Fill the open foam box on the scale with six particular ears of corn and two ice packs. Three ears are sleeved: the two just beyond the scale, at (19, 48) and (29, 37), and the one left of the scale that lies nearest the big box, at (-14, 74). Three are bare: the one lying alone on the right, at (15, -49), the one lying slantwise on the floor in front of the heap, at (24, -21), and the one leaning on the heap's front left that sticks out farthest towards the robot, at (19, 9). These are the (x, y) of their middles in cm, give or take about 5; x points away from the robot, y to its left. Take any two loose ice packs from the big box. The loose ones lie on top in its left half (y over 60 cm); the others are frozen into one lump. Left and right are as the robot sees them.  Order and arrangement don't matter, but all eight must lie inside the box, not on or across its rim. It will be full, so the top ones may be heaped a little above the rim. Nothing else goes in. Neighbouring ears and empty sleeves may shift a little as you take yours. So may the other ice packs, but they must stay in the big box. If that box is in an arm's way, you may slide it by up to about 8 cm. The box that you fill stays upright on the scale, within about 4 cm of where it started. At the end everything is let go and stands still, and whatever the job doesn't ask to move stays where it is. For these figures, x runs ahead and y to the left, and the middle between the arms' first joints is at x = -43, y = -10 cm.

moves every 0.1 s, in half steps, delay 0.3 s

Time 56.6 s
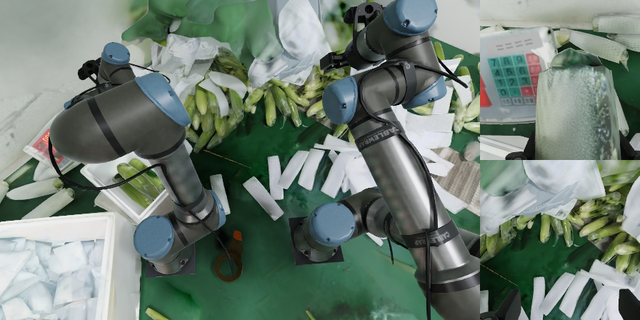C562 R572649403495587548600500509088 L366719418449586504542521588067

L561560356511520480490
L563552392514516485490
L555542427513514491490
L537528457510508494490
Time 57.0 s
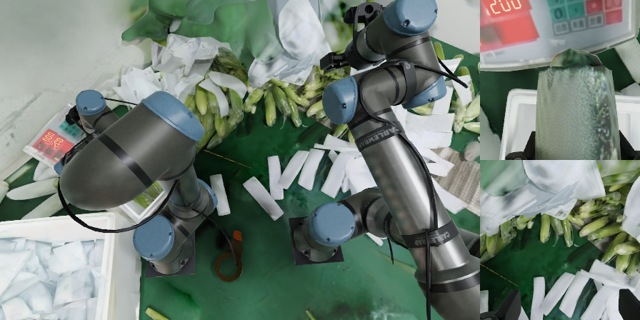C562 R572649403495587548600500509088 L371730384466593512555509583067

L517514481504504499490
L503504495
hold
hold
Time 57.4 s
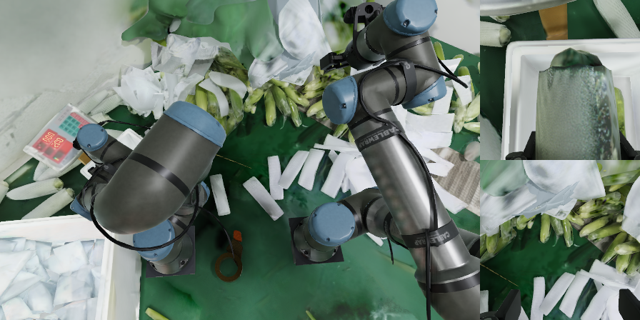C562 R572649403495587548600500509088 L380737371473594521562500579067

hold
L500510500
L496532501
L492560500
L494580499
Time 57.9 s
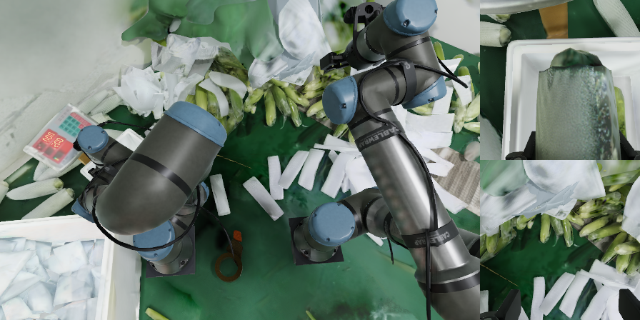C562 R572649403495587548600500509088 L380737371473594521562500579067

L499582496
L504572493
L504548493
L503522497
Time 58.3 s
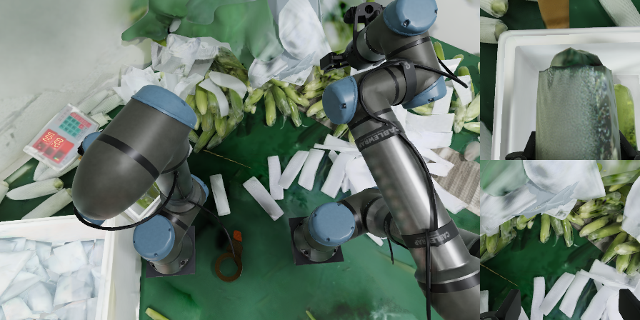C562 R572649403495587548600500509088 L379746371473594521562500579067

L502506500
hold
hold
hold
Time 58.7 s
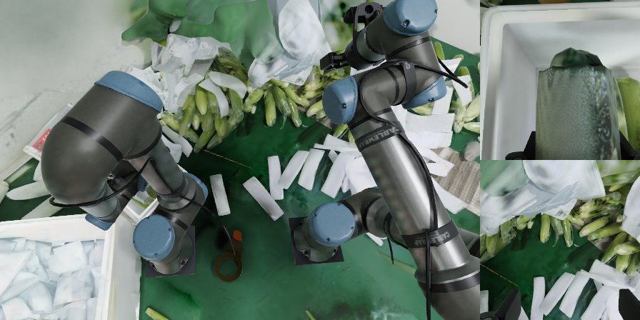C562 R572649403495587548600500509088 L379755370473594521562500579067

L500508500
L500516500
L500514500500500500514
L500506500500500500513
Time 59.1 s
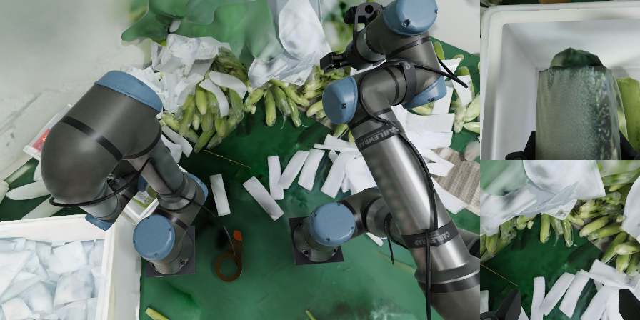C562 R572649403495587548600500509088 L379756370473594521562500579067

L500498500500500500513
L500498498500500500509
L510466492
L518436486
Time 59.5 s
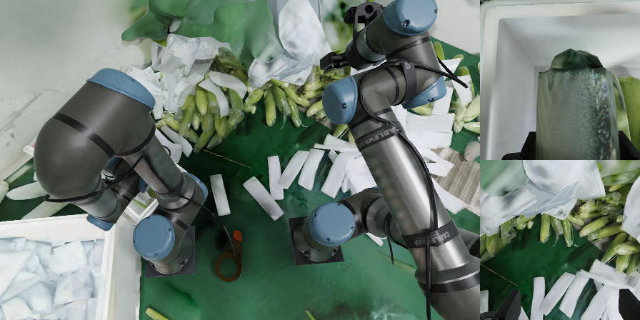C562 R572649403495587548600500509088 L379757370473594521562500579075

L524402487497500495500
L523396491492500490500
L518386500489500485506
L518386504487500485506
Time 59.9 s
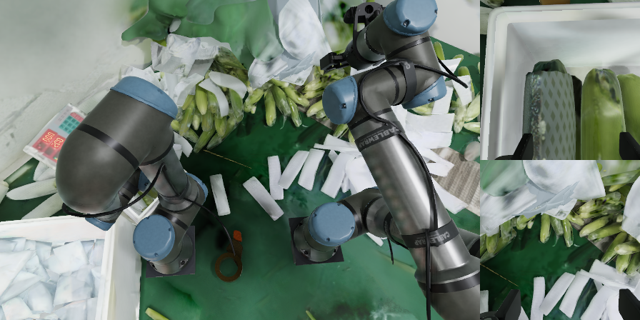C562 R572649403495587548600500509088 L382750368473594521562500579079

L513396505489500485507
L513408505489500487500
L508448502494500492500
L503476503
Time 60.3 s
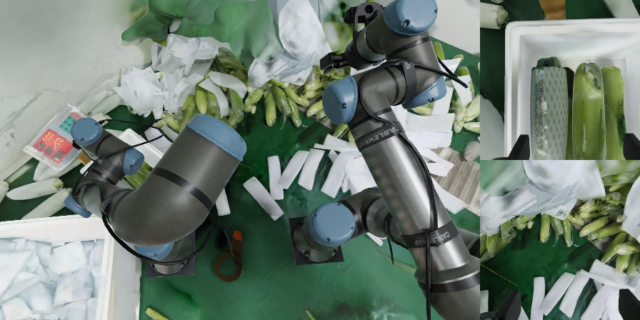C562 R572649403495587548600500509088 L385731368482597514562500579085

L500500498
hold
hold
hold
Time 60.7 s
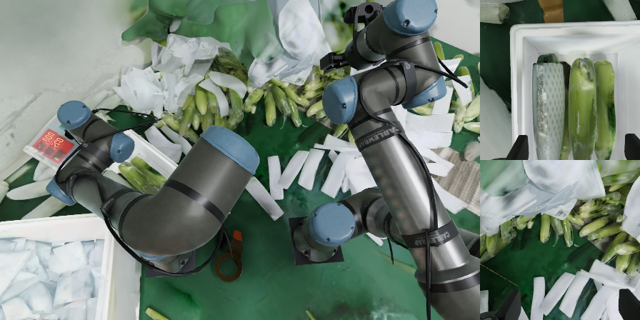C562 R572649403495587548600500509088 L387722368487599511562500579087

hold
L497500503
L486498517496498499500
L473496537492494500500
L459496558488490499500
L452504579485488501500
L447514600483486502500
L448530621480486506500
L455546637481484510500
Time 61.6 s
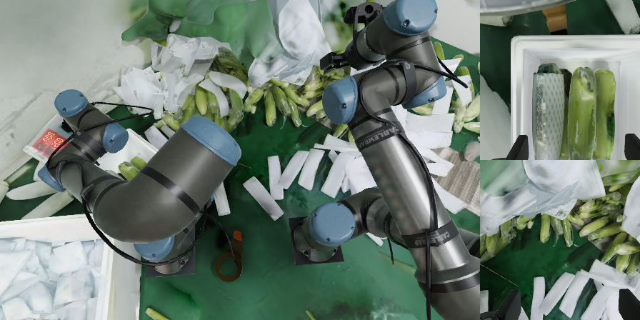C562 R572649403495587548600500509088 L381721375487599505558504581087

L467564646481486512500
L482576650484486515500
L496584645486488515500
L507588631488490516500
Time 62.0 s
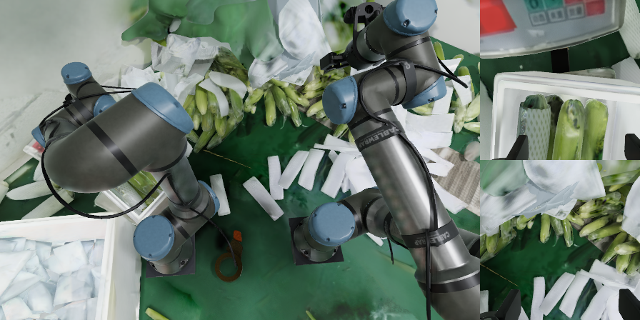C562 R572649403495587548600500509088 L373726394484599493552514585087

L515582610490492514500
L517568584493494511500
L512544552496496507500
L505520524
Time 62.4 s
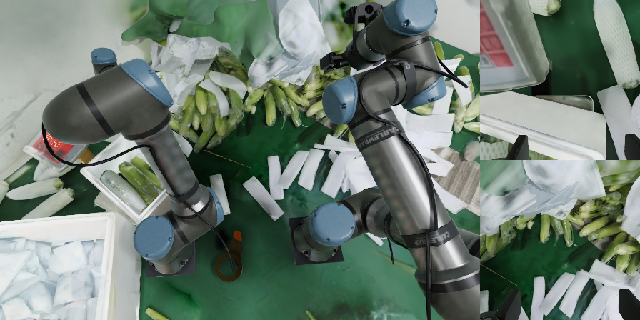C562 R572649403495587548600500509088 L372742423475595482542528586087

L501504506
hold
hold
hold
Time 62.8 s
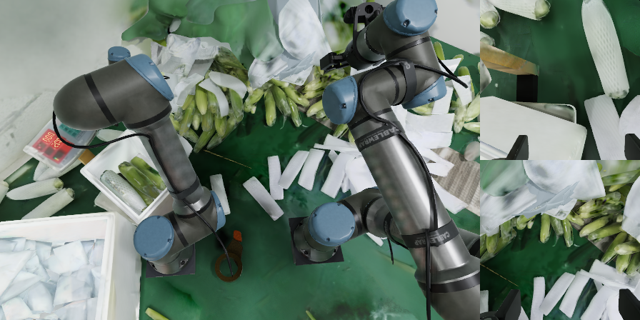C562 R572649403495587548600500509088 L374750431472594479539531587087

L496508507498498501500
L486530525495494503500
L469562550490488506500
L458596570485482511500
L457624578482478514500
L461642575482478516500
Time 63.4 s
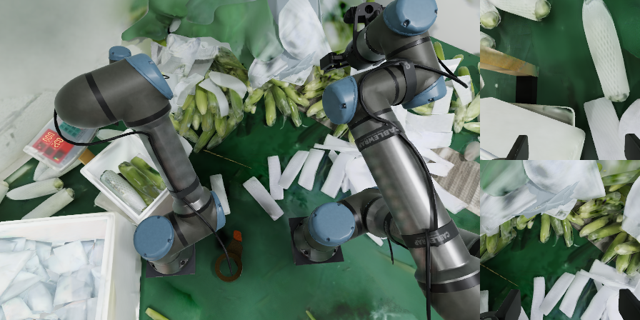C562 R572649403495587548600500509088 L372753434471593476536534587087

L468650566483480519500
L475642552484484517500
L485620536486486515500
L491578519492492508500
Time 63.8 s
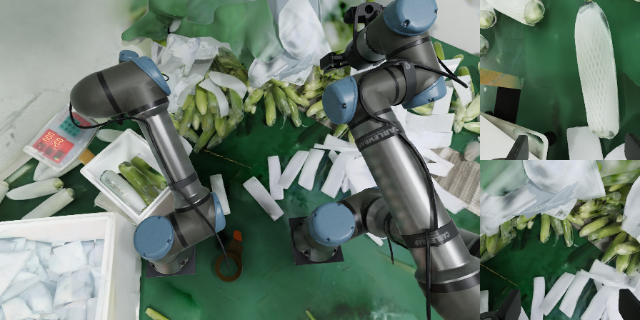C562 R572649403495587548600500509088 L365775447467587463521545587087

L498536508497496505500
L500510502
hold
hold
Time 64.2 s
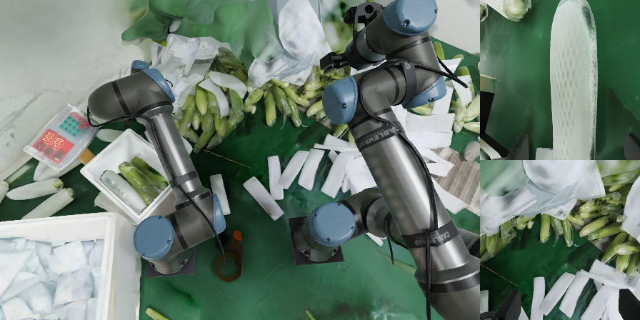C562 R572649403495587548600500509088 L362794454463581454511553584087

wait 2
L495510495
L491520487
L488526483500502500500
L486528482
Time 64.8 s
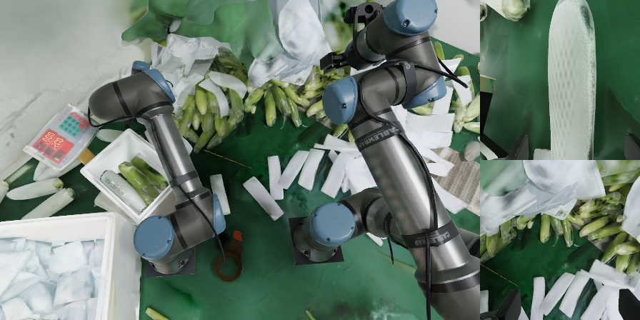C562 R572649403495587548600500509088 L362795454463581454510553584087

L491518487
L491520487500502500492
L491522486500502500492
L485528484500502500492
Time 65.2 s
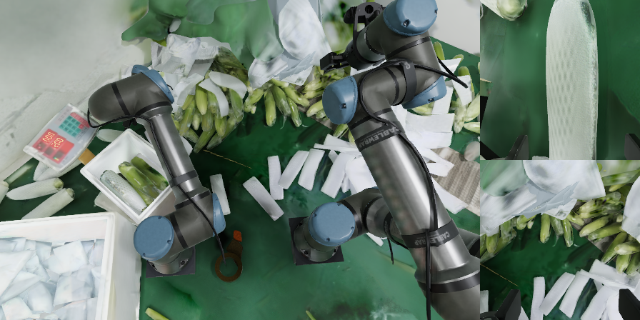C562 R572649403495587548600500509088 L360798452462581454511553584087

L486528482
L486528482
L490524483
L489524485
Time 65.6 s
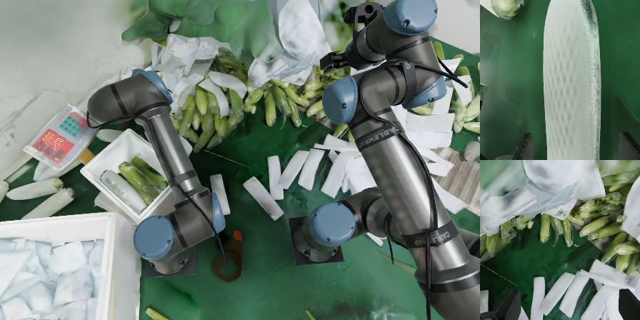C562 R572649403495587548600500509088 L358803449462581455512553584079

L487524485500502500500
L486528482
L488524483
L494514490498500500460
